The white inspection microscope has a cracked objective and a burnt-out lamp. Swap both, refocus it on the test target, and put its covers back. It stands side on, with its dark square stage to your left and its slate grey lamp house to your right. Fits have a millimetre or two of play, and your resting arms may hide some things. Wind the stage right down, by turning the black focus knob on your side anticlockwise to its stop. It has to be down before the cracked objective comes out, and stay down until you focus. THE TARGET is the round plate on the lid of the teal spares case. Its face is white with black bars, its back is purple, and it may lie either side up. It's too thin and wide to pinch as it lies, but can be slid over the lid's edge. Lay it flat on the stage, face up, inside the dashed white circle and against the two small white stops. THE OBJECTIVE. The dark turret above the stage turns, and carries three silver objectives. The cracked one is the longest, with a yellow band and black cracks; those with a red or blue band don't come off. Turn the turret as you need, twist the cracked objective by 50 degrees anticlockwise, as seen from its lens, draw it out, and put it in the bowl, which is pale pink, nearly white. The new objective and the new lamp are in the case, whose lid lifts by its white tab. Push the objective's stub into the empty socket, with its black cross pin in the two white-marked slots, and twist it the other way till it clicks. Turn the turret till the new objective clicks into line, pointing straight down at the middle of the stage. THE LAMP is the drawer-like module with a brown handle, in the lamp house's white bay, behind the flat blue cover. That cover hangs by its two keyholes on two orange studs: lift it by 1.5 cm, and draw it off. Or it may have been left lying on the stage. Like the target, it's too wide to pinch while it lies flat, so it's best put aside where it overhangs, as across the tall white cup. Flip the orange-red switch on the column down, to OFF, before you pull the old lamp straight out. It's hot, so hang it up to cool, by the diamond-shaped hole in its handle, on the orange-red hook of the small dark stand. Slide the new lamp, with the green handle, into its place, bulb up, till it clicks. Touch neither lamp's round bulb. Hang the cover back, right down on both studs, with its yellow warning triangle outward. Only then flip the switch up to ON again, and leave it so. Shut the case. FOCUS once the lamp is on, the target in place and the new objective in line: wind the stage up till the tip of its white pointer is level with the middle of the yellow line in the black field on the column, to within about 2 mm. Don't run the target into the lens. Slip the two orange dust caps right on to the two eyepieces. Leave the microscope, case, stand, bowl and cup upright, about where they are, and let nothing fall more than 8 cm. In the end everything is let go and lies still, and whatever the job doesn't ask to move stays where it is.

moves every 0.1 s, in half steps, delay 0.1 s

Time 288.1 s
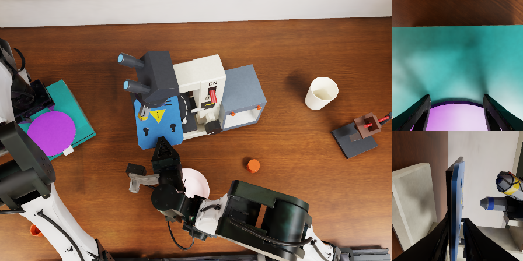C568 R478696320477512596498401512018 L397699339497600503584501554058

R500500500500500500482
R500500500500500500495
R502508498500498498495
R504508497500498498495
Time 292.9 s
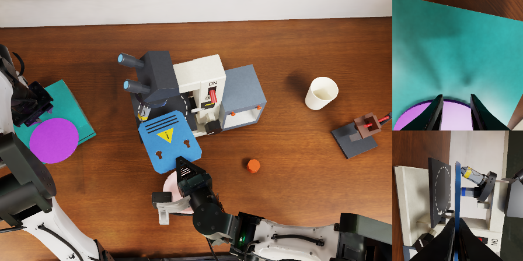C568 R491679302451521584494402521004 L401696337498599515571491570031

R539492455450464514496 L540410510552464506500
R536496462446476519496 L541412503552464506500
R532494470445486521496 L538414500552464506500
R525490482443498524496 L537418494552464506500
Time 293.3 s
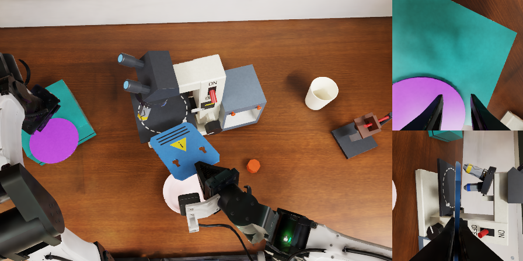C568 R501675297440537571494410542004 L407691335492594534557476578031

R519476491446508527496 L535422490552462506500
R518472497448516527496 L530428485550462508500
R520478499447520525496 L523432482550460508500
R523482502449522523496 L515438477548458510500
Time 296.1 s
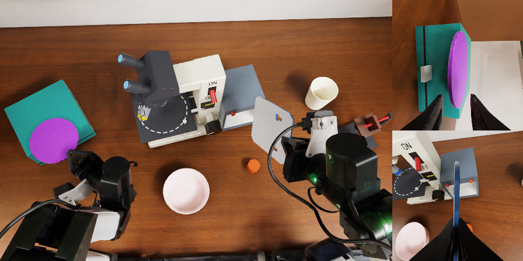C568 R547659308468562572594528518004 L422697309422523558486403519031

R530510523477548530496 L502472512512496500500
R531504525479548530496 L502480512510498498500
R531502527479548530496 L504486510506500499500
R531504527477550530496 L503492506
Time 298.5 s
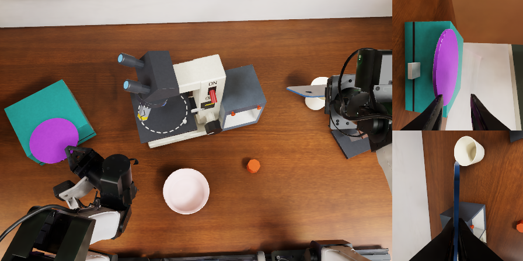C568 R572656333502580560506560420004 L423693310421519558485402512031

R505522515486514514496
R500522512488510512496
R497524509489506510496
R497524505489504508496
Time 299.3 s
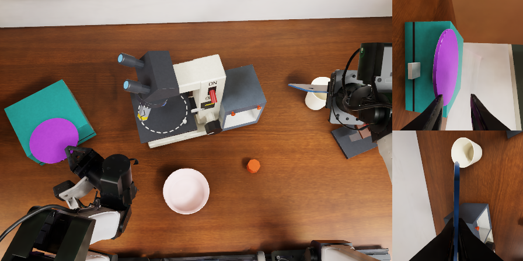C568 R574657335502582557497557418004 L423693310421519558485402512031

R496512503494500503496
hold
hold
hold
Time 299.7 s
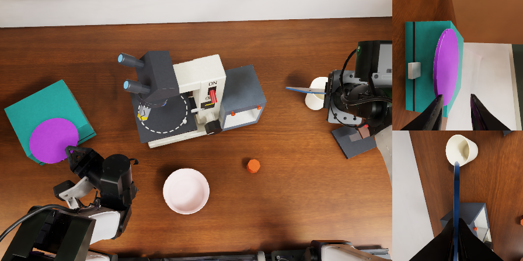C568 R573659335501584554496554416004 L423693310421519558485402513031

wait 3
L501506492
L503510483
L503510483
L500514478502498500500
L496518474
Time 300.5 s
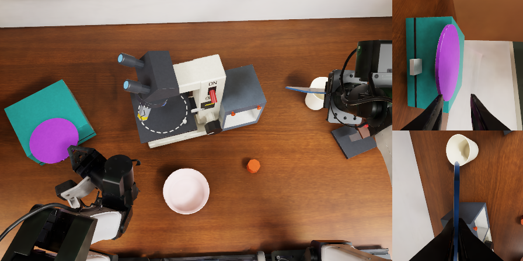C568 R573659335501584555496555416004 L424693311422519560485402513031

L493522471
L492522473
L490522477500494502500
L489524480500494502500
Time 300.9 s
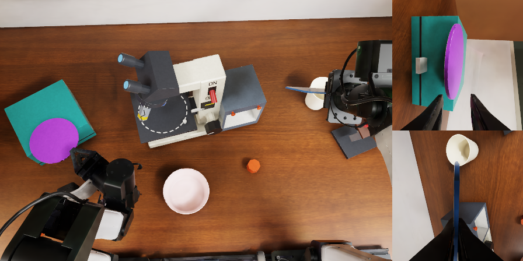C568 R573659335501584555496555416004 L425696310423519561485402511031

L488520478496494503500
L488514476494494503500
L488504478496494503500
L488504478496494503500
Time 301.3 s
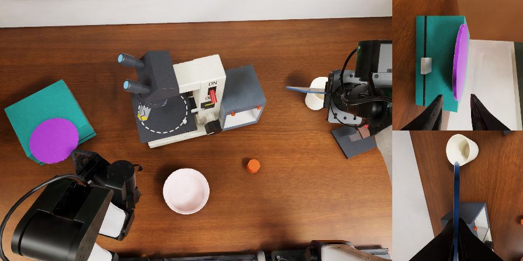C568 R573659335501584555496555416004 L425698310423519561484402511031

L489504480496494503500
L489504480496494503500
L491502483
L494500489
L497498494
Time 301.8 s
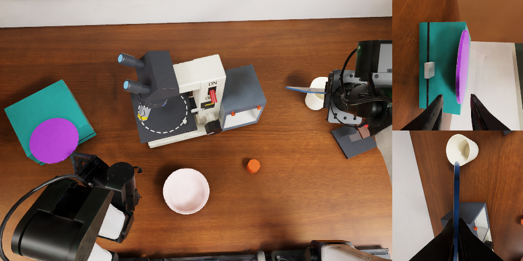C568 R573659335501584555496555416004 L424699308422519559485402513031

L498496498
L500496498
hold
hold
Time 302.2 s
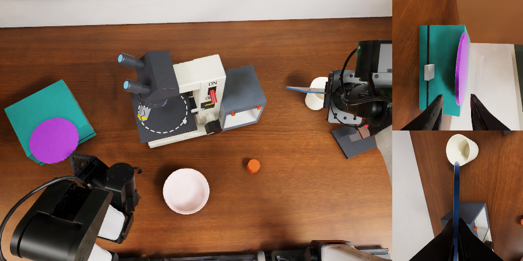C568 R573659335501584555496555416004 L424698307421519558486402512031

hold
hold
L491502508
L484504515
L481510519
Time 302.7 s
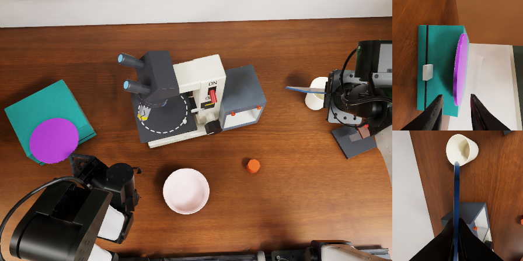C568 R573659335501584555496555416004 L423698307420518558485402510031

L485514523494506503500
L490512526494508501500
L492512526492508501500
L492508528496508501500
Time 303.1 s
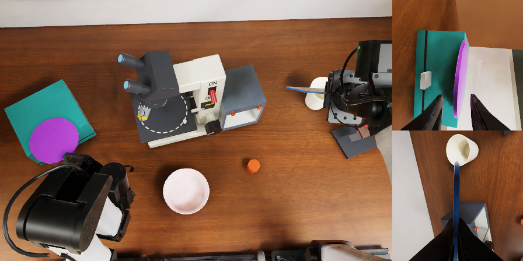C568 R573659335501584555496555416004 L419699308420518557485402509031

L493508532496508501500
L495508529496508501500
L498504527498508502500
L502504522498508502500
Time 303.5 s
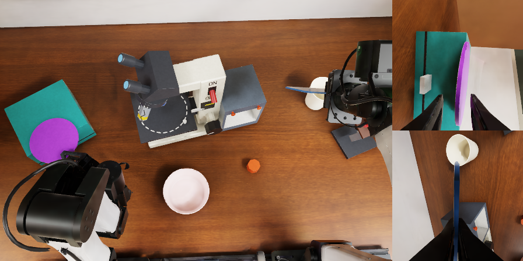C568 R573659335501584555496555416004 L418700309420518557484402510031

L503504520496506503500
L503502518496506501500
L503502518
L503498518
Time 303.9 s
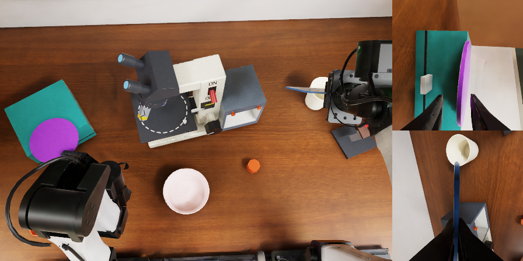C568 R573659335501584555496555416004 L418700310420519558485402511031

L503498516
L502500510
L501500504
hold
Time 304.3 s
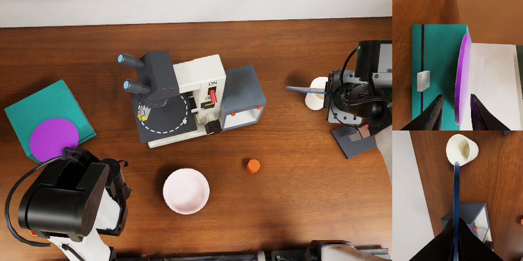C568 R573659335501584555496555416004 L418700312422519559485402511031

hold
hold
hold
L498500500500498500469
L498500500502500500469
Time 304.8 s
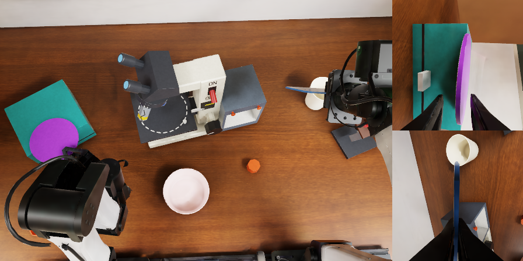C568 R573659335501584555496555416004 L418700312422519559485402512020

L500498500502500500492
L499506496498500500494
L499508496496500501495
L499508496496500501495
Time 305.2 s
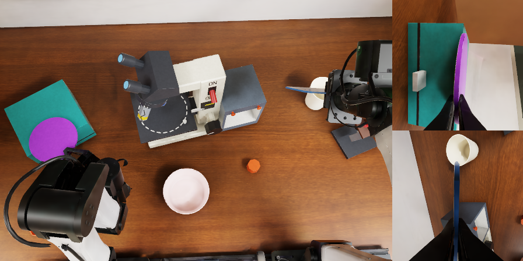C568 R573659335501584555496555416004 L418699313421517559486402510006

L499508496
L499508496
L499486494
L499464494
L499438496496500503495
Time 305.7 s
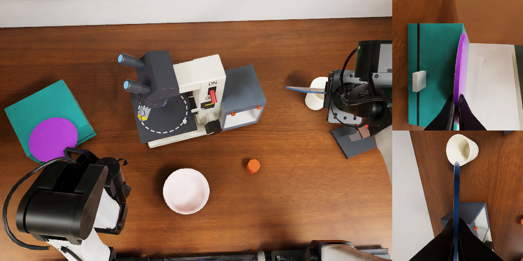C568 R573659335501584555496555416004 L418698312421519559486402513006

L498424500499502506495
L499422508494506513495
L502430512482510523500
L503426520479514530500
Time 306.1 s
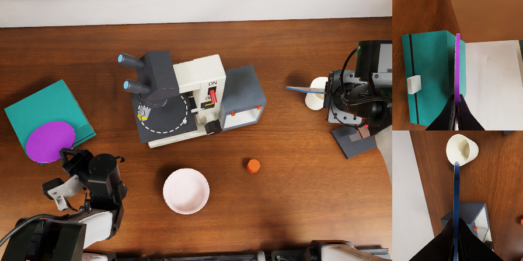C568 R573659335501584555496555416004 L418692310422523558490404525005

L504426522477516532500
L503428520473516535496
L505428519473516535496
L505430519473516535496
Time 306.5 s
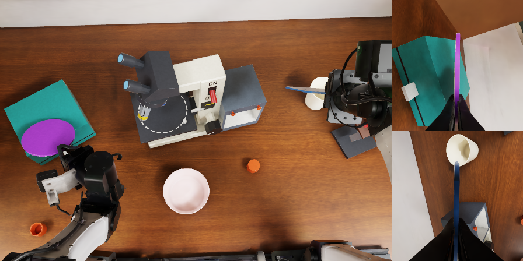C568 R573659335501584555496555416004 L418687311424523560507410543005

L505430517473518535497
L505432517474518537497
L507432517474518537497
L509438515472516537497
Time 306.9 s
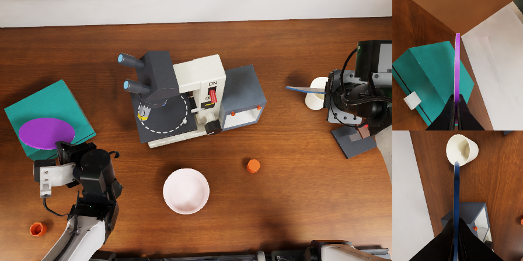C568 R573659335501584555496555416004 L419683312426523563526423558005

L508440513474516539497
L510440513476516538496
L512442512474518539497
L514444510474518539497
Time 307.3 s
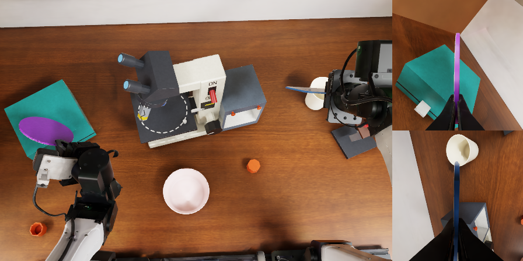C568 R573659335501584555496555416004 L419680312427523564543443569005

L516444510476518538497
L518448509474518539497
L520450509474520541496
L520450509476520540496
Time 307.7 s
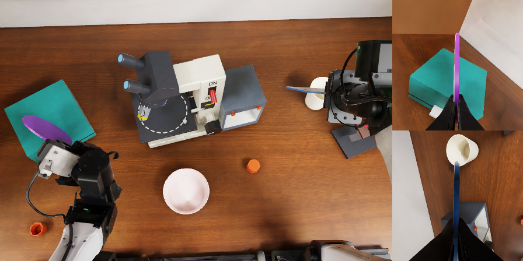C568 R573659335501584555496555416004 L420679312429523566558467574005

L521454507476520540497
L523462502474518541497
L522466500472518541497
L518472497472516541497
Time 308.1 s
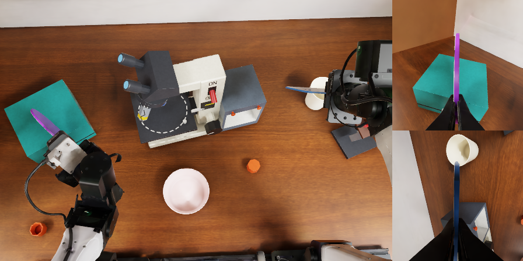C568 R573659335501584555496555416004 L423677312432521570570492571005

L515472495472516541497
L515476491470516541497
L517480491470516541497
L517480491472516541497
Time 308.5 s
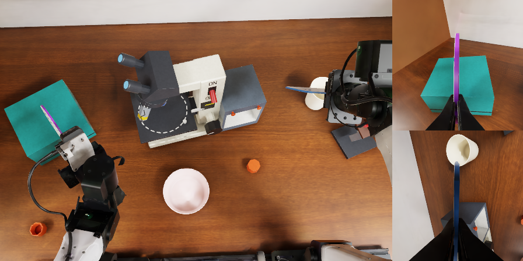C568 R573659335501584555496555416004 L426676312434521573576518563005

L517484491470514541497
L516486489470514541497
L516486487471514543497
L518484487473512543497
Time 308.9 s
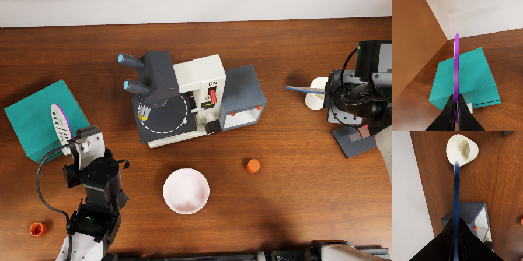C568 R573659335501584555496555416004 L429677312438522575575544549004

L518488487473512543497
L520492487473512543497
L522494484475510545497
L528496485477510544497
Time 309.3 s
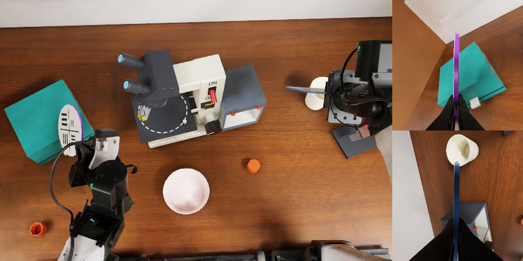C568 R573659335501584555496555416004 L434678311441523577568566532004

L530500485477510546497
L534500484479510546497
L536506484479508546497
L538506484481508546497
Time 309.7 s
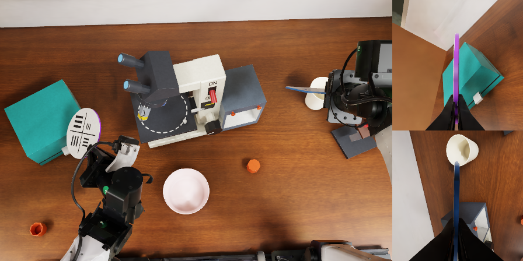C568 R573659335501584555496555416004 L441681310445522580553584514004

L536506484481508546497
L538506484481508546497
L540502485485508543497
L553498491490512538497
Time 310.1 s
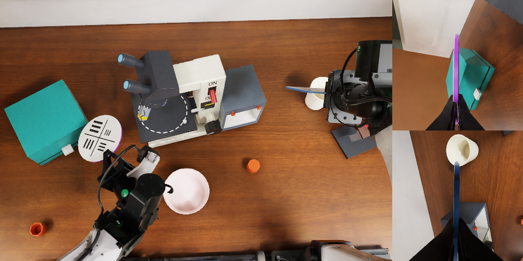C568 R573659335501584555496555416004 L449686308448522583531595494004

L564492496495516533497
L576484504502518522497
L581476511506520513497
L557466513511512504497
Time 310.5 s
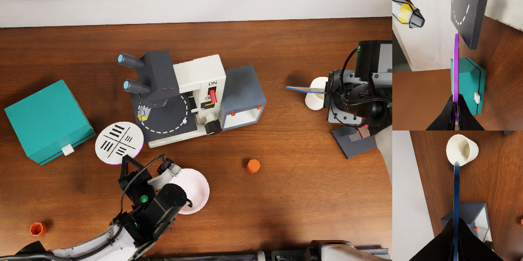C568 R573659335501584555496555416004 L460691307456521587511598482004

L557470513511514502497
L558474511508514501497
L560480508505516503497
L546474509506510499497
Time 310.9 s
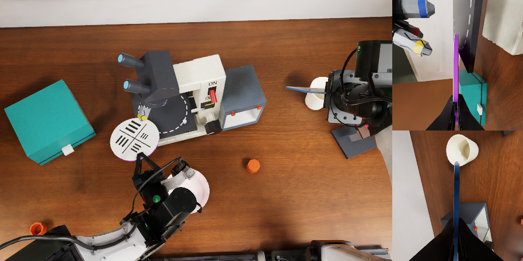C568 R573659335501584555496555416004 L468690309463518591506598483004

L544476509508510497497
L546476511507512495497
L546478509505512495497
L542476509505510495497
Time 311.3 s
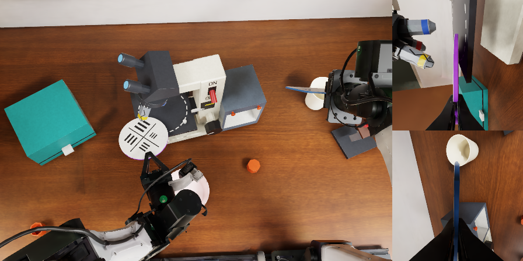C568 R573659335501584555496555416004 L473691309467517593502598482004

L542476509507510493497
L540478510507510493497
L540478508507510493497
L540478508507510493497
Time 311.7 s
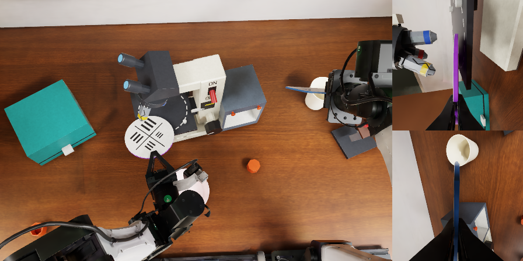C568 R573659335501584555496555416004 L476691310470517594500598482004

L535478506507508491497
L529478505505506491497
L525476506507504491497
L523476504506504489497
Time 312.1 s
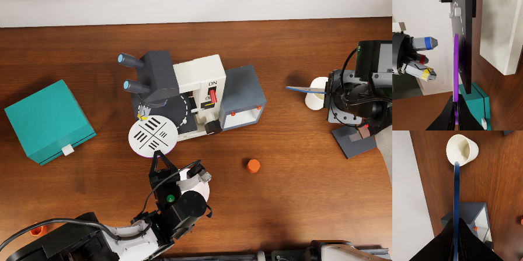C568 R573659335501584555496555416004 L478691310472517595499598482004

L521478505506504489497
L521476505506504489497
L517478503507502491497
L509480503507500491497
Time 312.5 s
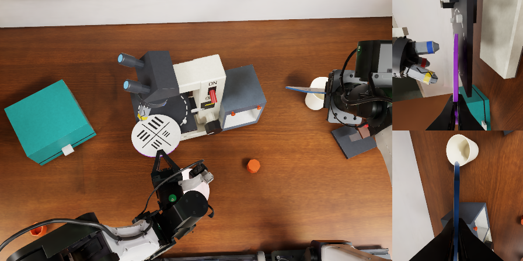C568 R573659335501584555496555416004 L480690311474517595500598482004

L502486502505498493497
L500490500
L500494500
L498496500
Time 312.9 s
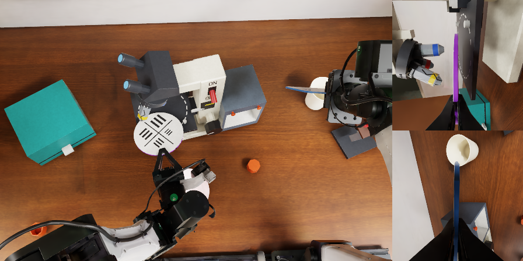C568 R573659335501584555496555416004 L481688311475516596502599484004

L496498499
L496498499
L496498499
hold
hold
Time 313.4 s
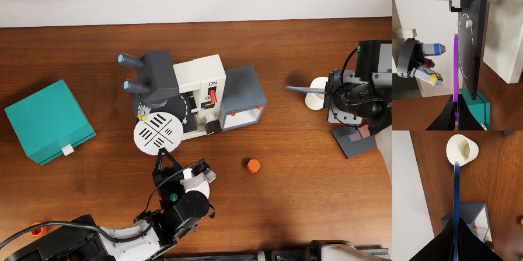C568 R573659335501584555496555416004 L481688311475516596504599485004

hold
hold
hold
L500504514
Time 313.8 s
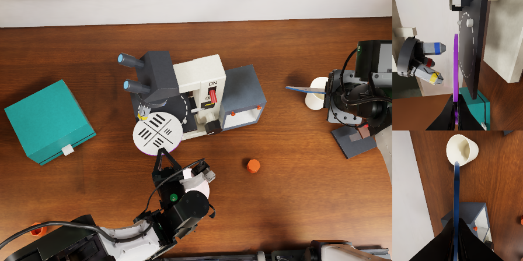C568 R573659335501584555496555416004 L481688311474515595504599485004

L498508527
L500514536499502504497
L499524541496504513497
L503526542494506513497
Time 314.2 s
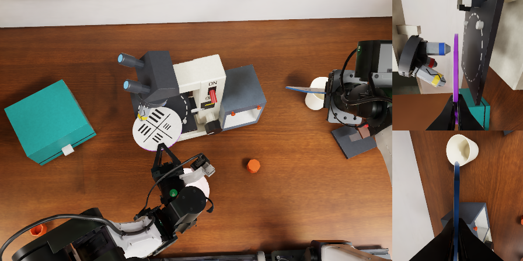C568 R573659335501584555496555416004 L480687314473513595509599489004

L505526542492508515497
L505524540494508513497
L506522536494508511497
L505524532492508511497
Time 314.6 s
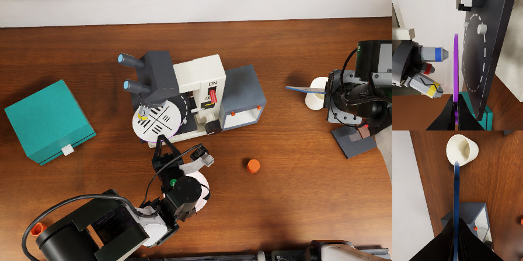C568 R573659335501584555496555416004 L480688320472512595507599490004

L505520530493510509497
L504518522495508507497
L505518519495508507497
L505518519495508507497
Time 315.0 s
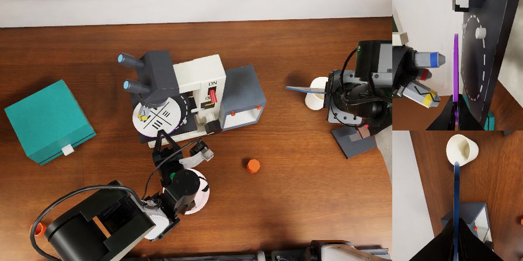C568 R573659335501584555496555416004 L480689324472512595506599489004

L503518520495506507497
L503522516495506507497
L502526514495506507497
L502524510495506507497
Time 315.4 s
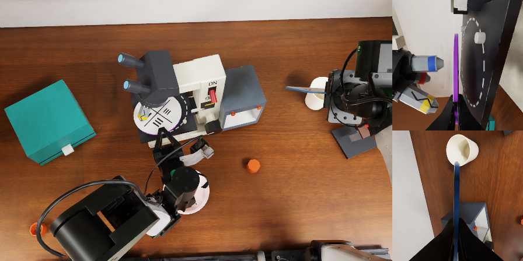C568 R573659335501584555496555416004 L480690325472512595506599489004

L501522508493506507497
L501516506495506507497
L501514506495506505497
L501516506495506505497
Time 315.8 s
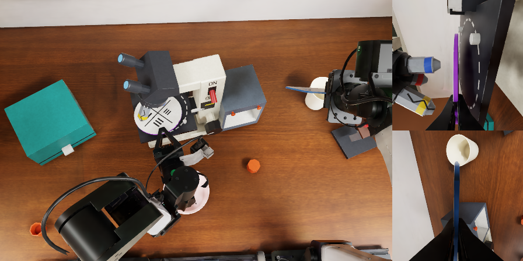C568 R573659335501584555496555416004 L480691326473512595505599489004

L501516506495506505497
L501514504495504505497
L502510502497504505497
L502508502
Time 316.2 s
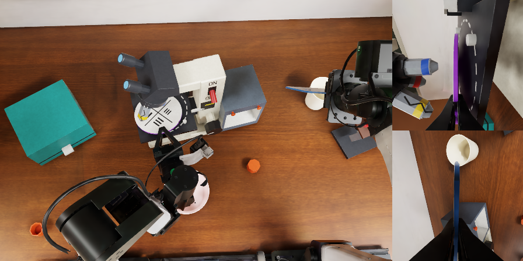C568 R573659335501584555496555416004 L480692326474513596504599488004

L502508500
L502508500
L502508500
L502508500
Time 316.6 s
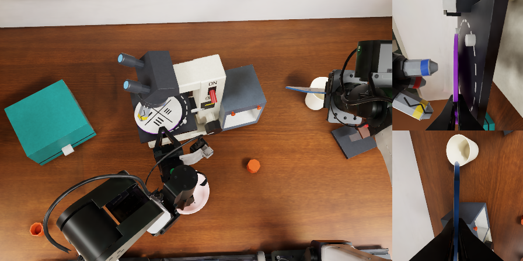C568 R573659335501584555496555416004 L480692327474513596504599488004

L502506500
L502506500
L502506500
L502506498
L502504498
hold
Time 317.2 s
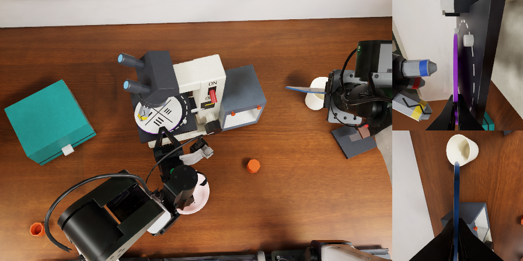C568 R573659335501584555496555416004 L480692327474513596503599488004

hold
L500502498498500500514
L500502498498500500514
L498496498502498498509
L498498498
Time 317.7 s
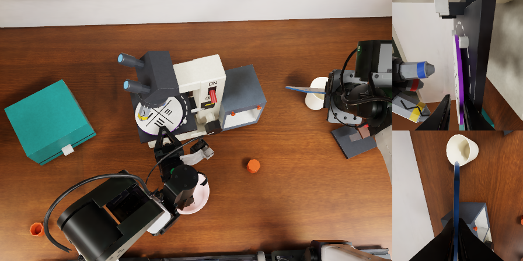C568 R573659335501584555496555416004 L480693327475514596502599486016

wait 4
L498498500491498495500
L496498501481498493500
L496494503477498485500
L496494503478496479500
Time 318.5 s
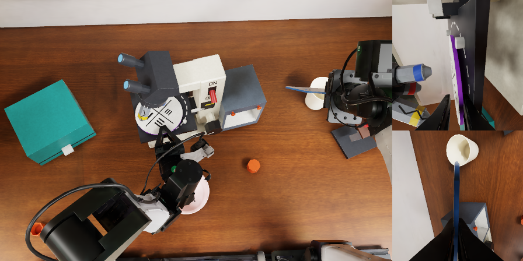C568 R573659335501584555496555416004 L481693327475522594500597477016

L497492496480496477500
L499492494484494476500
L501490484493494481500
L505490479499494484500
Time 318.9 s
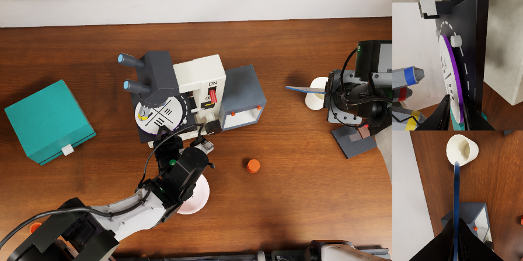C568 R573659335501584555496555416004 L480693326476537589504593462016

L508488474504496489500
L507486470505496493500
L509484466505496495500
L507482466507496495500
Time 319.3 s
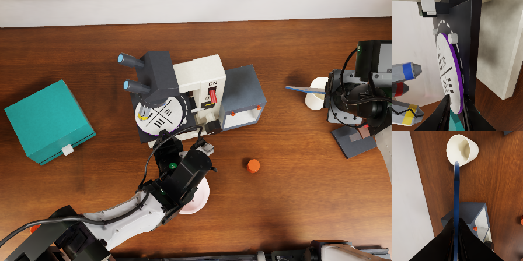C568 R573659335501584555496555416004 L481694323477541588507591459016

L504466473511494494500
L496444478515490493500
L493430481516488489500
L495418485520486485500
